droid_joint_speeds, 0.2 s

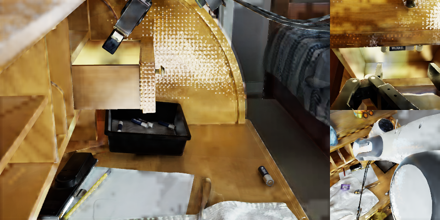R joints -56 28 48 -117 -7 169 -26, 717 -93 245, 57 16 -81, -28 96 0, 65. Camera 440 544 396, 26 -89 -37, -96 -28 0

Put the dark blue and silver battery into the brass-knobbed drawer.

[-0.90, -0.37, 0.80, -0.43, 0.46, -0.15, -0.41, 0.21]
